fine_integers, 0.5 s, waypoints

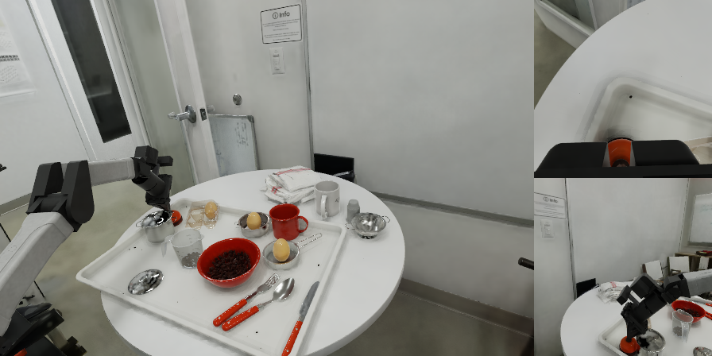R 583 288 62, 58 29 -76, 44 -90 -1, 0. Camera 46 -511 560, 74 51 -43, 52 -85 -12
58329,28803,6236,-27319,-6295,-10090,0

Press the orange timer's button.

59483,29360,10572,-26695,-6161,-11259,0
